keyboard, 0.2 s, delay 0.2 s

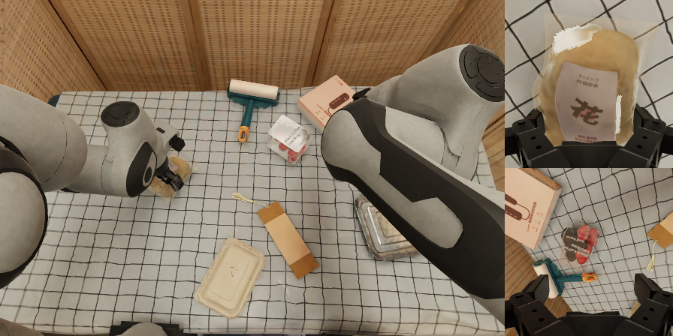R 175 558 331, -22 92 32, -39 21 -89, 85. L -247 807 327, -1 100 0, 85 0 -53, 76. Camera 839, 0 91 41, 100 0 0

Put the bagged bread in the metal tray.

R> a16 f19 s9 q2 j5 L> d26 r9 s3 e11 x1
